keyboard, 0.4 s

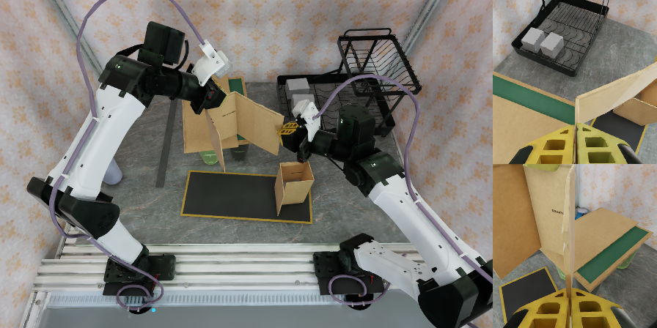R 87 547 402, -81 30 51, 54 2 84, 2. L -56 488 468, 69 62 36, 48 -3 -88, 2. Camera 854, 0 87 49, 100 0 0

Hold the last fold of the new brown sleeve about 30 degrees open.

R> a7 f1 w3 e15 x2 L> d10 w19 q5 x2
